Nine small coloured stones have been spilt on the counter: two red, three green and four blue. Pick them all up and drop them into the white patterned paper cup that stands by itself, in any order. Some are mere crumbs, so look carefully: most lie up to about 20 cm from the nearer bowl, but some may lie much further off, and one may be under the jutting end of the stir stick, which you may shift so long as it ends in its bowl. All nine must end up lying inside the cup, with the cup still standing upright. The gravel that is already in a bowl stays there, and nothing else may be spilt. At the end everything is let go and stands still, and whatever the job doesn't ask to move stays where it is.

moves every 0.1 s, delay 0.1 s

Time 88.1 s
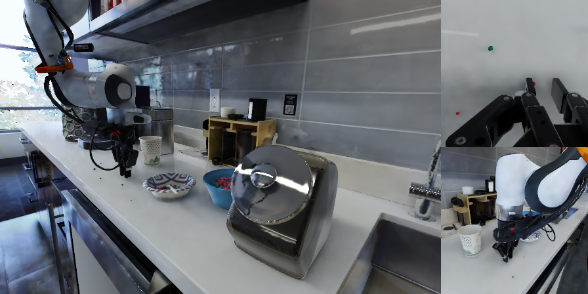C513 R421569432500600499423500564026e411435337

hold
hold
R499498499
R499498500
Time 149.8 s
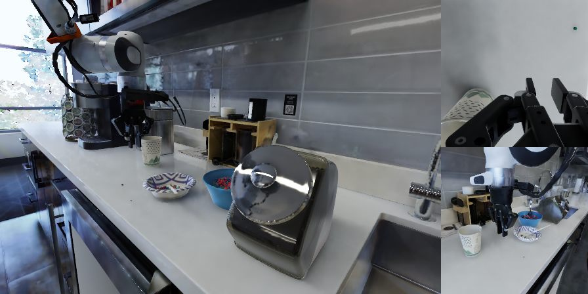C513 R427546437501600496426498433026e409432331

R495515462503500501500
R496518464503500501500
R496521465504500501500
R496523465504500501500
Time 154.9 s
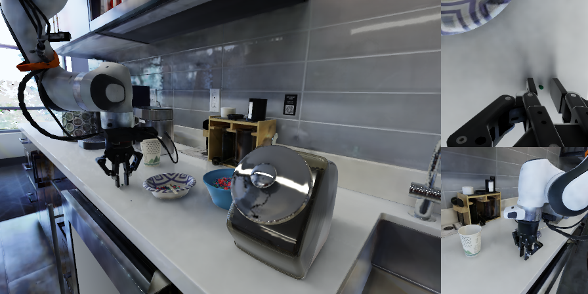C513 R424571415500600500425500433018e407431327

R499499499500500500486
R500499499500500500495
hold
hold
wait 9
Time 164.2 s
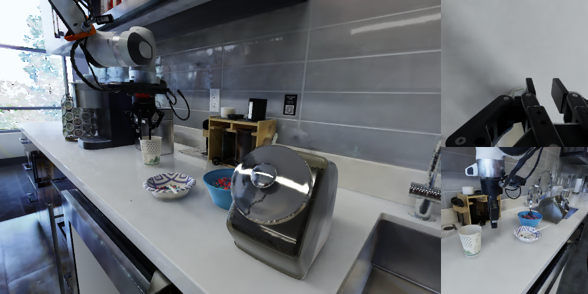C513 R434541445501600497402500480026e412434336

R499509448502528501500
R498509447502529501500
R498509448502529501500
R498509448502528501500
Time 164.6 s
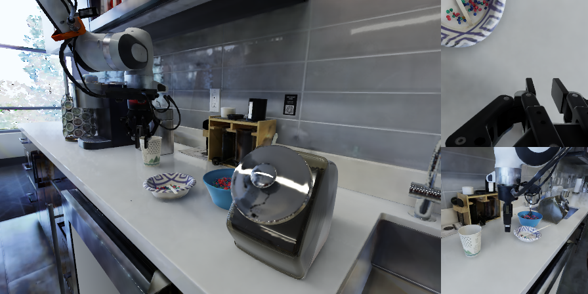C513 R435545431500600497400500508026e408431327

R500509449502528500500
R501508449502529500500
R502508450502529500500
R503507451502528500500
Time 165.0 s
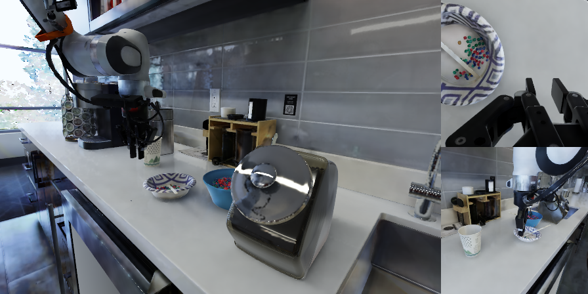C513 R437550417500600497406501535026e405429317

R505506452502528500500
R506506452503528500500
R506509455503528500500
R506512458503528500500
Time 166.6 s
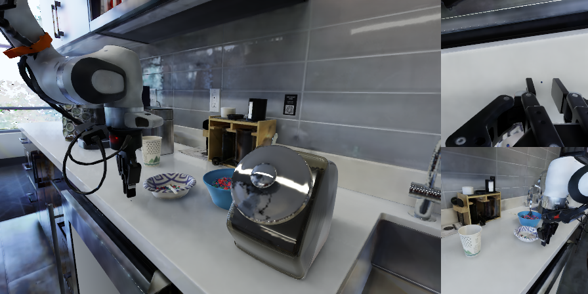C513 R441566388500600499440500580026e399428306

R500509504
R500506505
R500504505
R500502505
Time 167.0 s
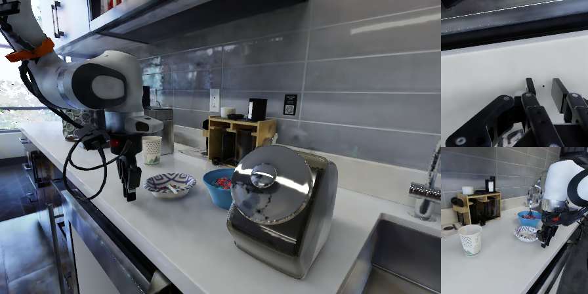C513 R441568388500600499440500580026e400428308

R500500505
R500500505
R500500504
R499500504
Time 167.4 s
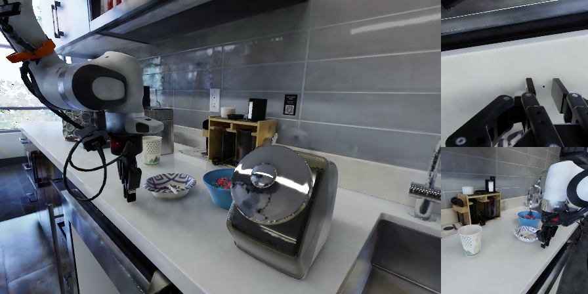C513 R441569388499600499441500581026e401428308

R499499504
R500499504
R500499502
hold
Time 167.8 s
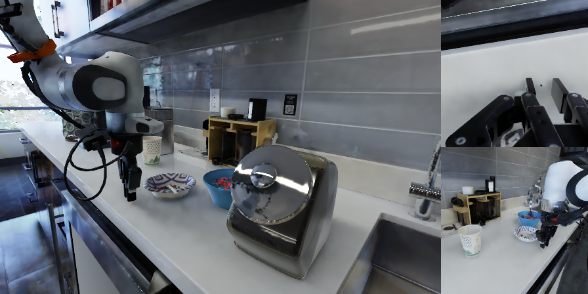C513 R441569389499600500441499581026e401428309

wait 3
R500502500
R500504500
R500505500
R500506500
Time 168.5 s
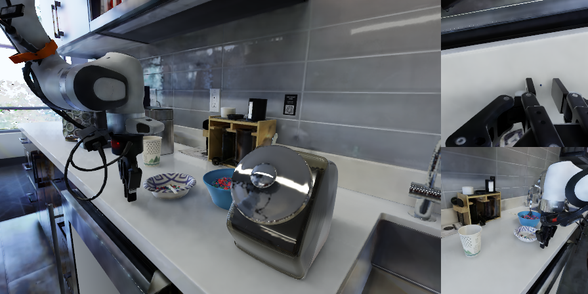C513 R441569389499600500441500581026e401428310

R501507501
R501507502
R501507502
R501507501
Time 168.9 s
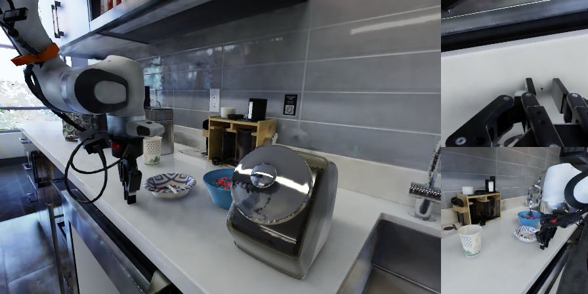C513 R441571389498600499441500581026e402428311

R500500500
hold
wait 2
R500500500500500500473
R500500500500500500473
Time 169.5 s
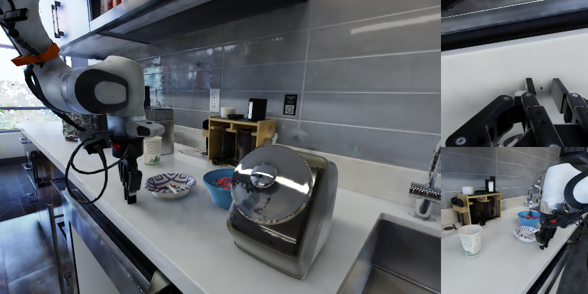C513 R441571390498600499441500581025e402428311

R500500499500500500476
R500498498500500500486
R500495498500500500495
R500493498
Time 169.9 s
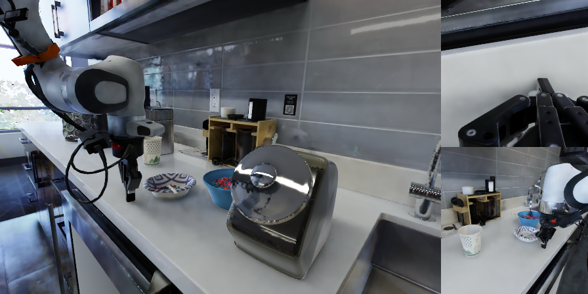C513 R441571390498600499441500581001e402428311

R500471498
R500450498
R499453497
R499464496
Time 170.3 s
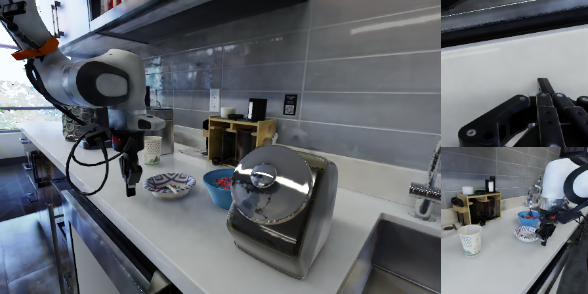C513 R441567390498600499442500581001e401428309

R498480493
R497492492
R497496492
R497498493
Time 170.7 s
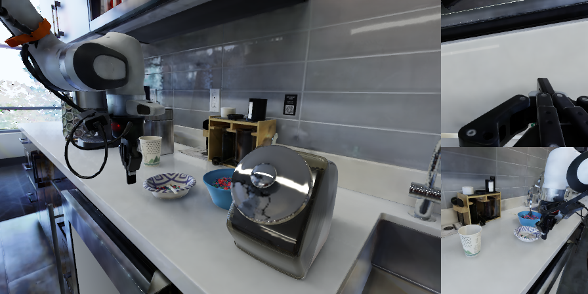C513 R442559391499600500442499581001e396428303

R498497494
R499497495
R499498496
R499499498
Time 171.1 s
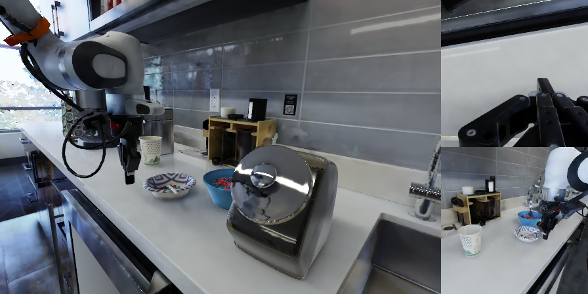C513 R441558390499600499442500581001e396428302

hold
hold
hold
hold
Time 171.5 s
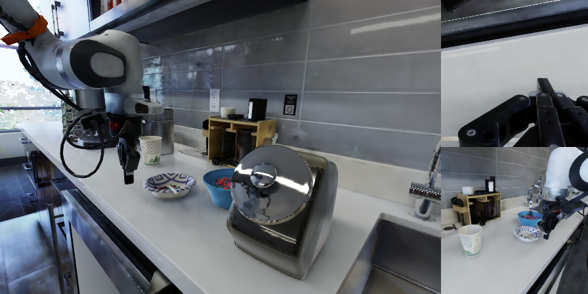C513 R441558389499600499442500581001e395428301

hold
hold
hold
R499493509
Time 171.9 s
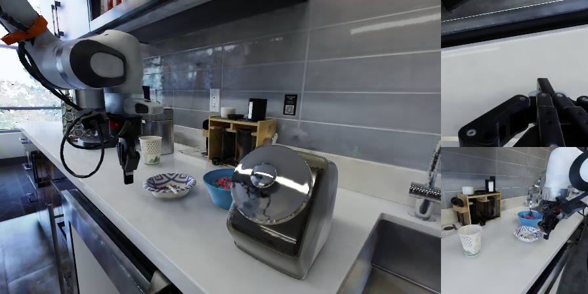C513 R441558389498600499442500581001e395428301

R497486517
R494482530
R492481541
R490483548
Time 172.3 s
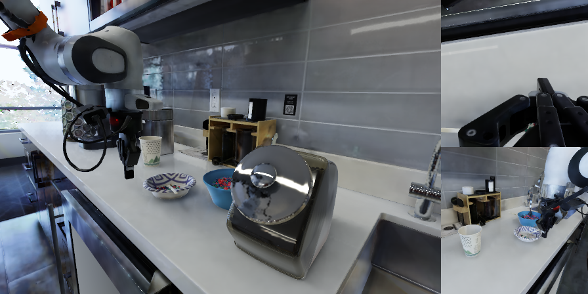C513 R440554393499600501440499580001e396428301

R491490541
R492494543497503501499
R492495546497503501499
R492493551497503500499
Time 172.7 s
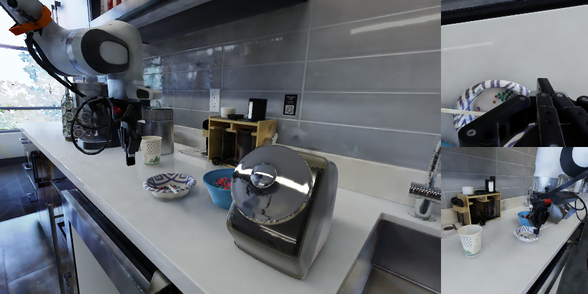C513 R437549404499600502440498580001e397428305

R494496544498502500499
R495495545497502500499
R497494546497502499499
R497492550497502499499
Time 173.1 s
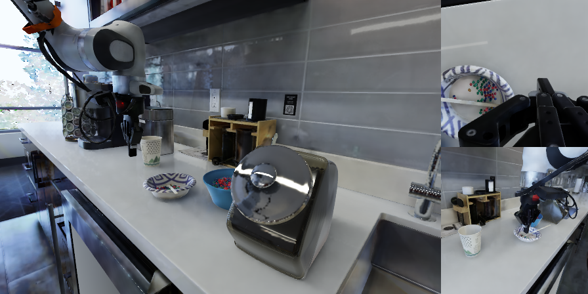C513 R435546416497600502440497580001e401428313

R498495542497502498499
R498495544497503498499
R499495546497503498499
R499493551497503498499
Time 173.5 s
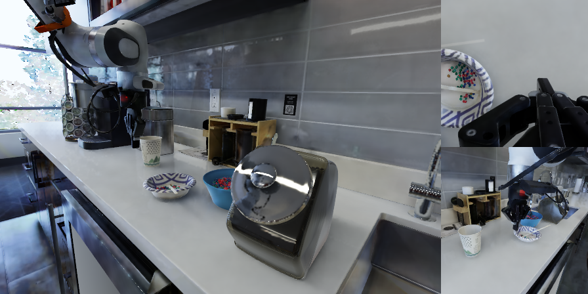C513 R433543426497600502440497580001e404429319

R500496544497502499499
R501497546497502499499
R501498548497502499499
R501497553498503498499
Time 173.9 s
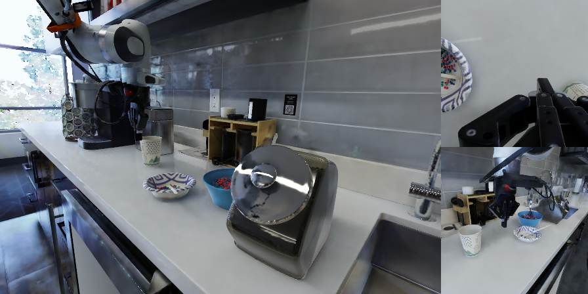C513 R432539438497600502439497580001e408431327

R501499546498503498499
R502501548498503498499
R503502548497503499499
R503502548498503499499
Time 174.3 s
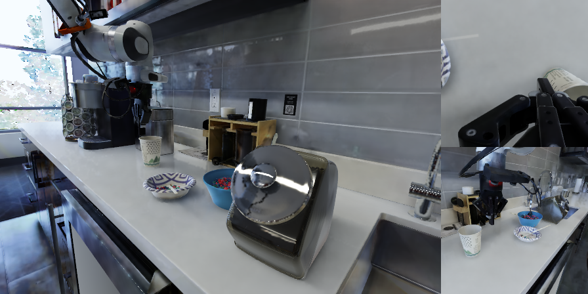C513 R431536450498600502439497579001e411434335

R503503546498503499499
R504505536498503498499
R504509531498503498499
R504511527498503498499
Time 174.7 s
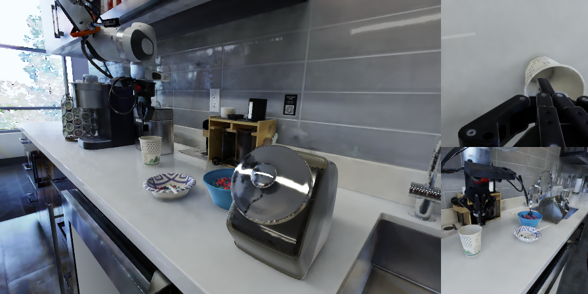C513 R431535459497600502439497579001e414438343

R505512524498503498499
R505512521498503498499
R505512519498504498499
R505510516498504498499
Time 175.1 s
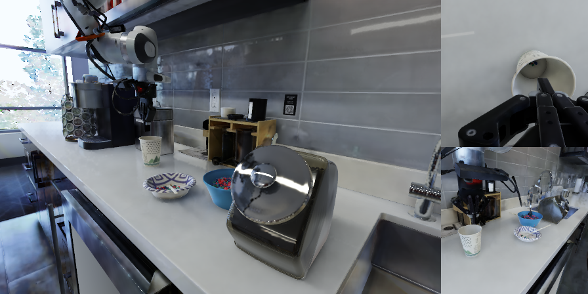C513 R430536465498600501439498579001e416441348

R505512514498503498499
R505514512498503498499
R505516510498503498499
R506514509499503498499
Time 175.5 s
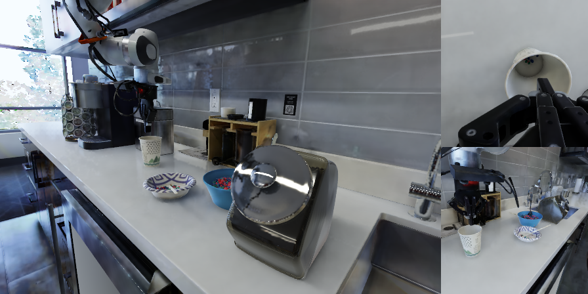C513 R430537467497600501439498579001e416443350

R506511508499504498499
R506509508499504498499
R506508508499503498499
R506508507499503498499
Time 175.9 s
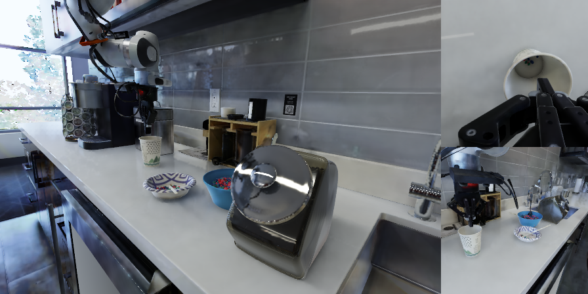C513 R430538468497600500439498579001e417444351

R506508507499503498499
R504508506499503498499
R502505504
R500502503
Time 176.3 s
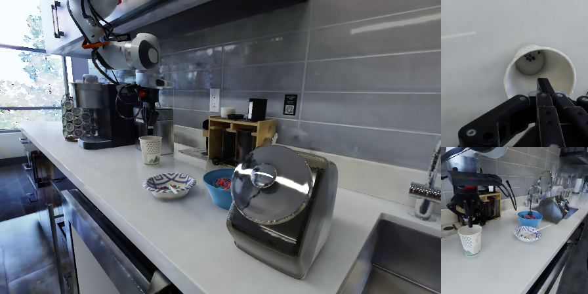C513 R432540469499600500441500581001e417445353

hold
R500498499
R500498498
R500499498
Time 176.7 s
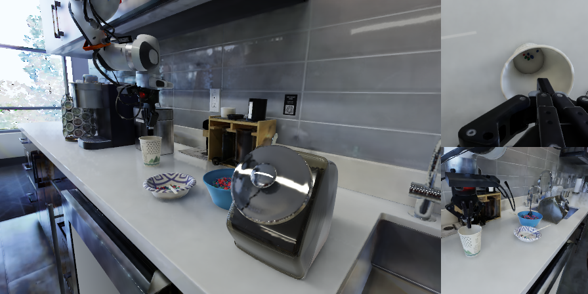C513 R432541470499600500442500581001e418446354

R500500498
R500500498
R500500498
R500500498
R500500498
R500500498
R500500498
R500500498
R500500498
R500500498
R500500498
R500500498
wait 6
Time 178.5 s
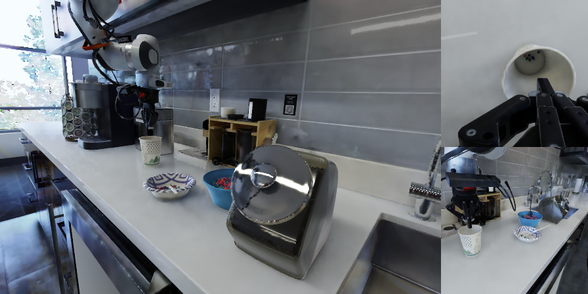C513 R432541469499600499442500581001e418445353

hold
hold
R500511500
R501521499
R501523500
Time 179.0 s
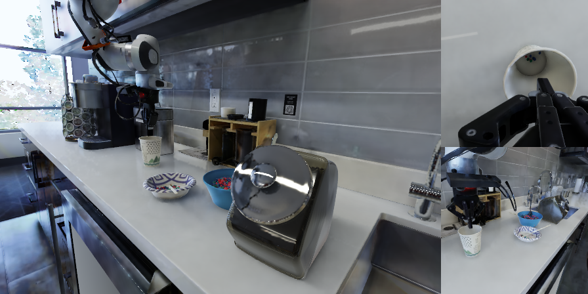C513 R432541469499600499442501581001e418445353

R501521503
R501515505502500500514
R501510507502500500512
R502506508502500500524
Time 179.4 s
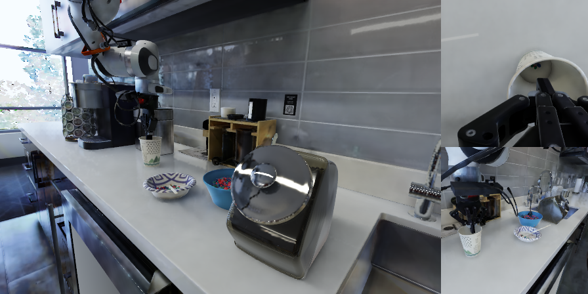C513 R431546467499600498441501581006e418445353

R502504508502500500515
R503491506501500500513
R505478503501500500506
R508470495501504500500
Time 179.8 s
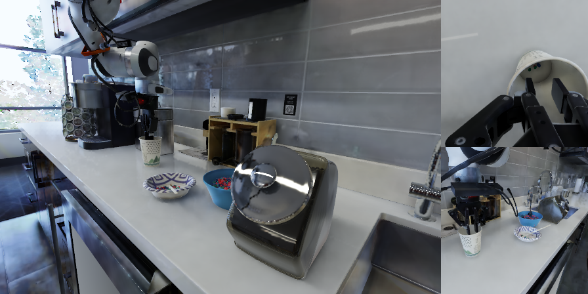C513 R432546467499600499442500581026e418445353

R511466487500508500500
R515470474499514501509
R517476464499518501509
R516484461499518502507
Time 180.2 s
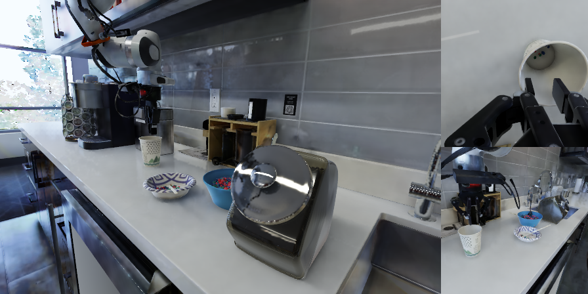C513 R436537465501600500448500585032e417442348

R516491457499520502500
R516495455500521502500
R514498459500520502500
R515499459501520501500
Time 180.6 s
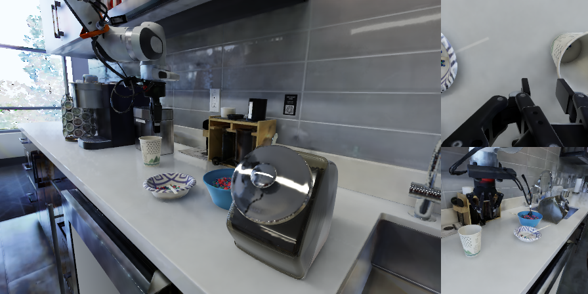C513 R443535453501600498464502593035e415437340

R516500459502521501500
R515501463502520501500
R516501461503520502500
R517501461503521502500
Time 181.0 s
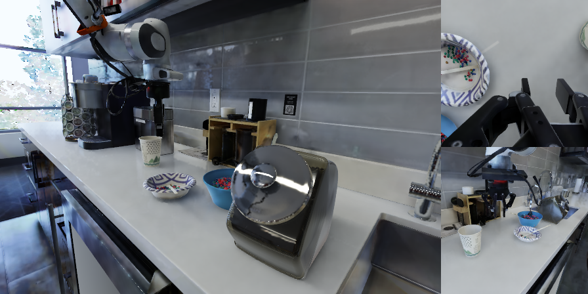C513 R449536441501600497483503598035e413433333

R515500464503520501500
R515500464503520501500
R515500463503521501500
R514500467503520501500
